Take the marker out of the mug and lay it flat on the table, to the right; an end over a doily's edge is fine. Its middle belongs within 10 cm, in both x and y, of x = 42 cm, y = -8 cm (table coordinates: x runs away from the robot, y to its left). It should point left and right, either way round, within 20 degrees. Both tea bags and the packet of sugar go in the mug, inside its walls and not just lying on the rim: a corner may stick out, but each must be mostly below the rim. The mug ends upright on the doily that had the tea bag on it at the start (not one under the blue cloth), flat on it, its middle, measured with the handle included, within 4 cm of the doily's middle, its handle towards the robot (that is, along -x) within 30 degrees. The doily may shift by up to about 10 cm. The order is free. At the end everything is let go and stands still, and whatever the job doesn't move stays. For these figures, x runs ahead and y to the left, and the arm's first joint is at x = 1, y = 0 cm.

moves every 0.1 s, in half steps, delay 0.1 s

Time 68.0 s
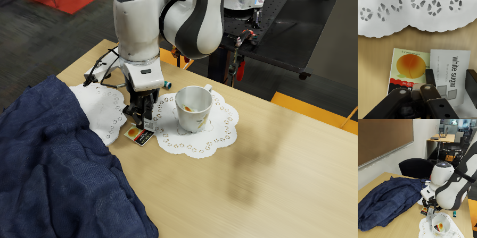C550 R476655373497600493543508590036e521497427

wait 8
R500482500
R500464500
R500422500
R500380502
R511354507
R524340513
R551360520507502495490
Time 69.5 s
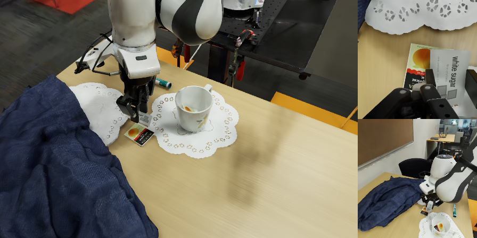C550 R474643370495599491542511590036e525491431

R572386527509506495490
R593428533511508495490
R605458535511510495490
R589478533512510497490
R583486532512510497490
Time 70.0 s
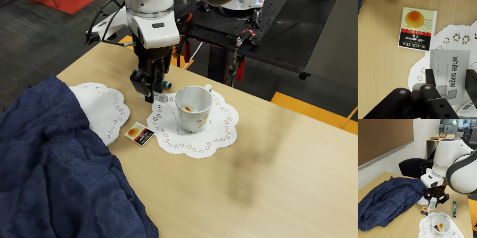C550 R486627371498600493544508590036e534480441

R574486529512510497490
R566486528510508497490
R556484525508508497490
R547482524508506499490
R537482524508506499490
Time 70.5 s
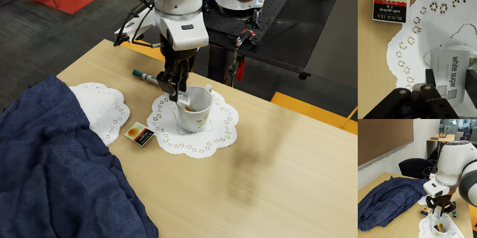C550 R499628372499600496547504588036e539478442

R533482522508506499490
R529484521508506499490
R525484519508506499490
R523484519506506499490
R523484519506506499490
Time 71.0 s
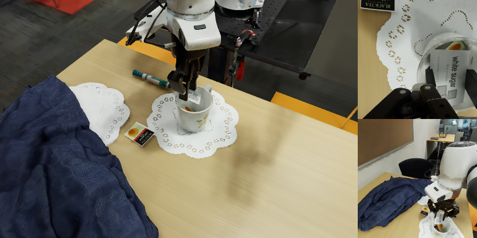C550 R505628373500600497548503588036e541477444

R523484519506506499490
R516484518506504499490
R510484517506504499490
R506484515506504499490
R504484516506504499490
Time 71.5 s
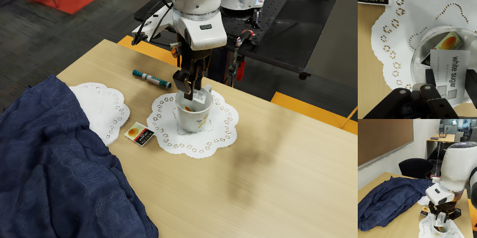C550 R507627374500600498549502587036e542476444

R502484516506504499490
R502484516506504499490
R502484512
R503488508
R505494505
R502500504
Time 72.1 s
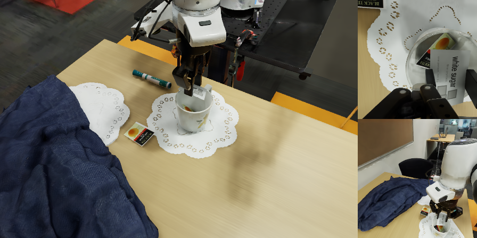C550 R508625375501600500550500586036e542475446

hold
R498504500
R498504498
R498504496
R498504496
R498502496
R498502496
R498502496
R498502496
R498520496
R496536499
R496550497
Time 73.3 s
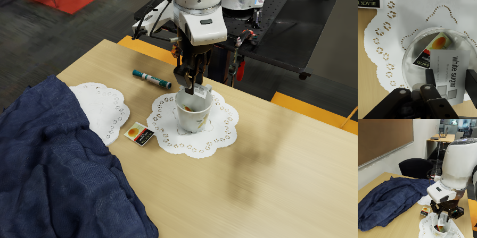C550 R508625376501600501551499586036e542475446

R497556494
R499556490
R498548488
R498540484
R498534484
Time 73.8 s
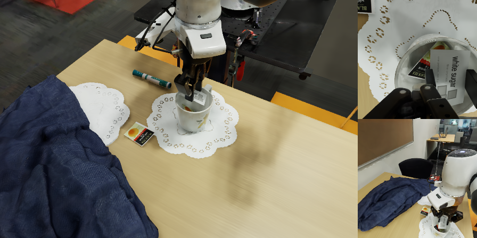C550 R508634378499600502551498586036e542479441

R498530484
R498528486
R498528486
R498524488
R498518488
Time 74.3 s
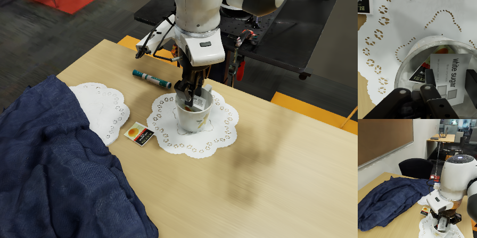C550 R508637377499600502551498586036e542481438

R498514488
R498510488
R498508488
R499508490
R499506492
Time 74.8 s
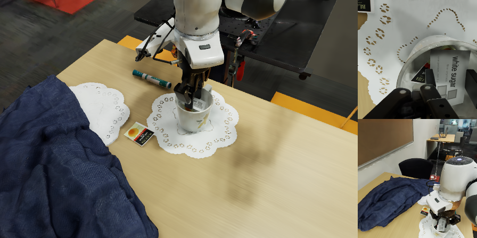C550 R508638376500600501551499586036e541482437

R499504496
hold
hold
hold
hold
R500498500500500500514
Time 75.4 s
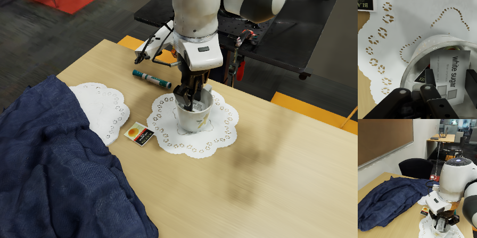C550 R508639376500600500550500586036e541483436

R500498500500500500511
R500498500500500500511
hold
hold
hold
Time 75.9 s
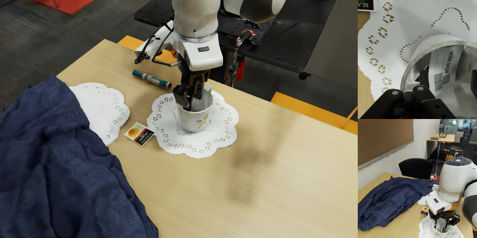C550 R508639376500600500550500586047e541482436

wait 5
R500478502
R500458502
R492434499
R484414500
R460426499
R437446496504504499500
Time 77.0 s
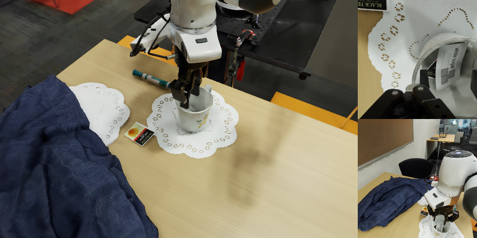C550 R505631373500600498550502587047e541480439

R425470493504506499500
R414490489506506499514
R407502485506504499514
R401510482508502501512
R424516485508502501500
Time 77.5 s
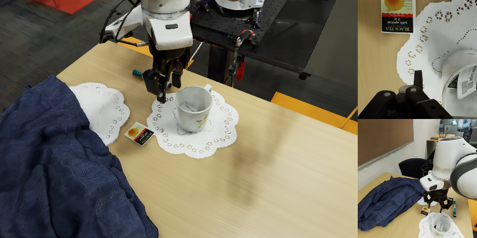C550 R492626370500600497553503585059e537479441

R423524483508502501511
R423532480508502499511
R423534480506502499509
R435556482
R452580486
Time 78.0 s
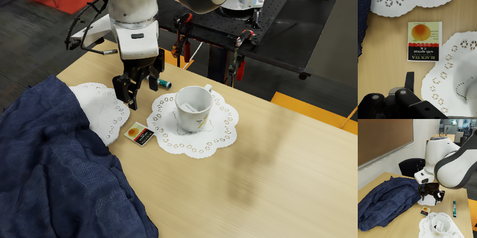C550 R476629367499600498555502583072e532485435

R472588487
R484596488
R490592487
R492584487
R495570489
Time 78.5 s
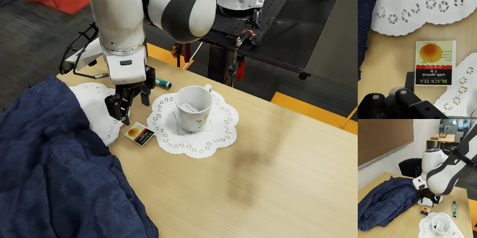C550 R473643367500600500555500583072e527494427

R495558489
R495546491
R495538491
R495532491
R495528493
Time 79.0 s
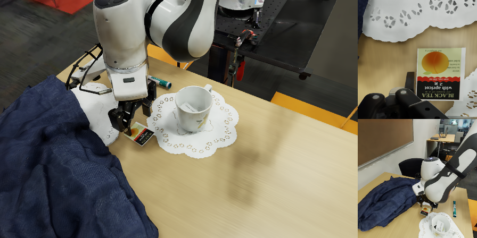C550 R473651367500600501555500583072e526500424

R495528493
R495528495
R495530495
R497524494
R497518494
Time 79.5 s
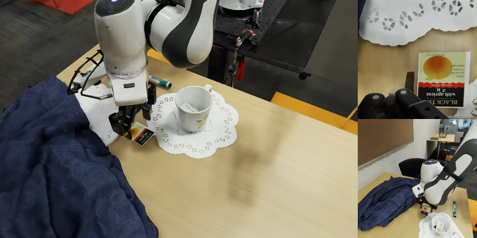C550 R473654366500600501555500583072e525502422

R497514492
R497510492
R497508494
R498508496
R498506498
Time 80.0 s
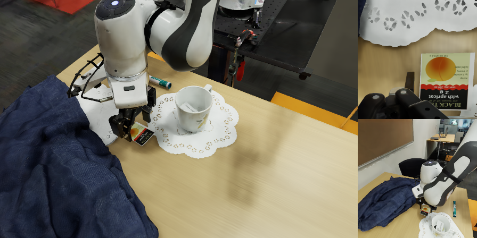C550 R472655366500600500555500583072e524504422

R498504498
hold
hold
hold
hold
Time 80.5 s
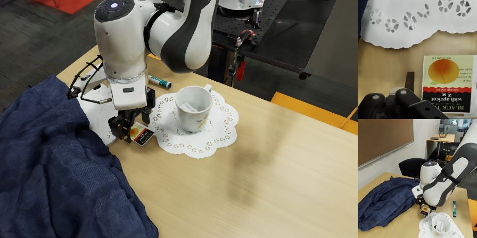C550 R472656365500600500555500583072e524504421

hold
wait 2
R502500502500500500484
R502500502500500500484
R502498502500500500474
R502498502500500500483
